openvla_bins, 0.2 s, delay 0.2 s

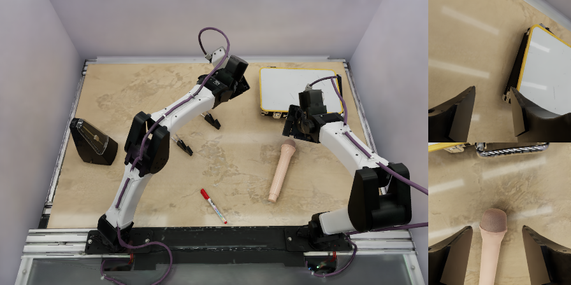R 281 -29 995, 8 -8 99, 97 22 -6, 64. L 80 -195 1040, 16 -38 91, 85 -41 -32, 46. Camera 959, 0 -48 -88

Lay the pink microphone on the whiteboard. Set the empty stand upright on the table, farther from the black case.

124 134 127 126 131 128 183 119 136 123 123 121 124 133
